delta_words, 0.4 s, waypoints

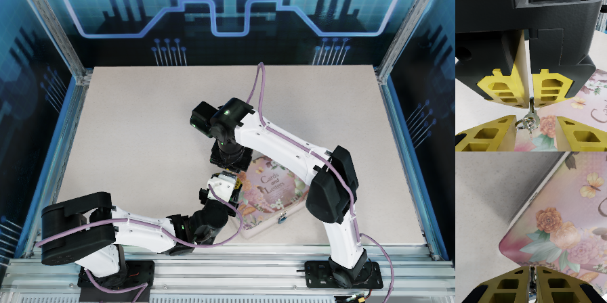R 4 804 416, 3 100 6, 93 -1 -36, 4. L -3 812 388, 35 20 92, 93 3 -36, 29. Camera 967, -1 86 50, 100 1 0

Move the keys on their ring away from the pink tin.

R left 1 down 1 away 1 tipaway 0 close 4 L right 2 up 1 near 8 ccw 1 open 1
